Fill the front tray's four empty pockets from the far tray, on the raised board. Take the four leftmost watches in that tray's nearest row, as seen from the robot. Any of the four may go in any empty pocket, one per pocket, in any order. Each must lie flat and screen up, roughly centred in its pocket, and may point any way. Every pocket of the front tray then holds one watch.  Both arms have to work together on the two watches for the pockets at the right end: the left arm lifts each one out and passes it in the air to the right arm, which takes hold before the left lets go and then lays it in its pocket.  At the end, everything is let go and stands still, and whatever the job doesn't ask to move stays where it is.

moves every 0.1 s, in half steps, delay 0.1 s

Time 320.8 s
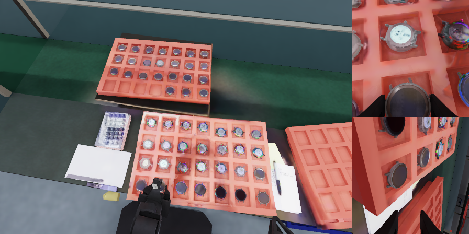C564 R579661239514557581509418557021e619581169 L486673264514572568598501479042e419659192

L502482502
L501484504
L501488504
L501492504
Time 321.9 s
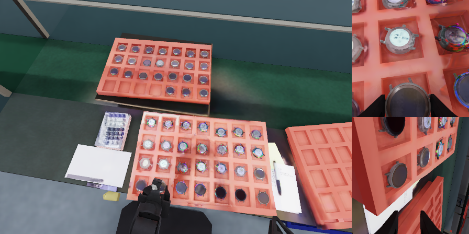C564 R579661239514557581509418557021e619581169 L487671264516571569598500478042e419659192

L500520498
L501528496
L501530496
L501528494
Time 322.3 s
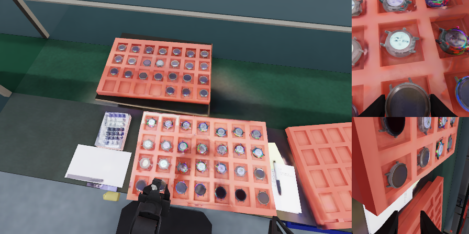C564 R579661239514557581509418557021e619581169 L487673265516569571598500478042e418659192

L499520494496500501514
L499518494496500501506
L499516494
L499516492
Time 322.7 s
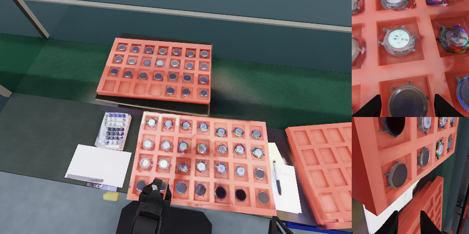C564 R579661239514557581509418557021e619581169 L487673265516569571598500478048e418659192

L499514492
L499514492
L499512494
L497508496
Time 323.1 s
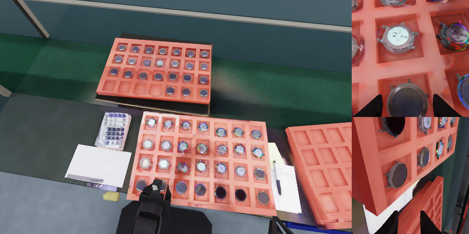C564 R579661239514557581509418557021e619581169 L487675265516570570597500478048e418659192

L498504498
hold
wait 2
L500488500
L500476500
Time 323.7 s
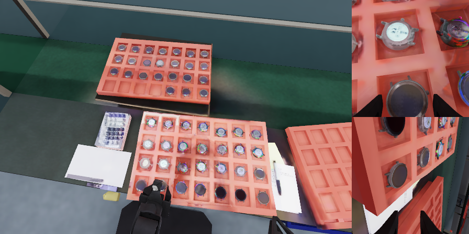C564 R579661239514557581509418557021e619581169 L487676264516571568597500478048e418659191

L496448499
L493424495
L486412476505500495513
L478414459503500495513
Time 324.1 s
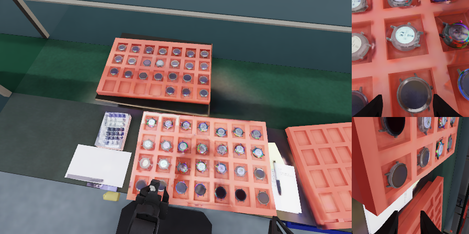C564 R579661239514557581509418557021e619581169 L484666262513571569598503479052e418658190

L482432460503500493508
L484448476505500495500
L490466489e506496469
L495476495e512496468
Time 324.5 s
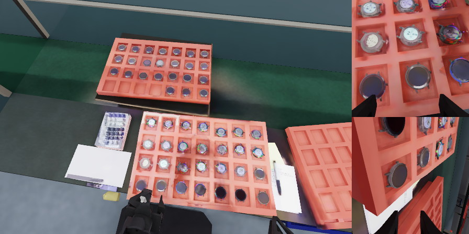C564 R579661239514557581509418557021e619581169 L481658256515571569597501477060e417658185

L492486499
L497482507504496497500
L497484508
L497486508
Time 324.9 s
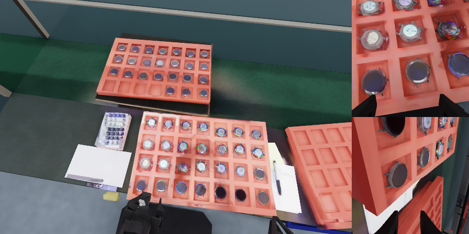C564 R579661239514557581509418557021e619581169 L480658254515572568597502477060e417657182

L497486508
L497486508
L499488506
L501494504
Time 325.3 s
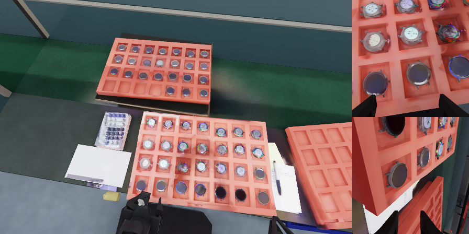C564 R579661239514557581509418557021e619581169 L480657255515571569597501478060e418657182

L500496502
hold
hold
hold
